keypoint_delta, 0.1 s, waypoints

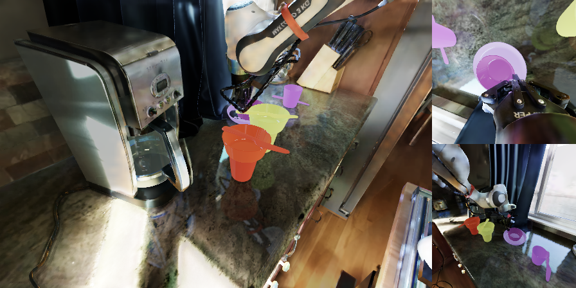R 105 369 712, 13 97 20, -54 24 -81, 2. Camera 426, 0 60 80, 100 0 0

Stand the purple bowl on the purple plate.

R500500500516493524484507476
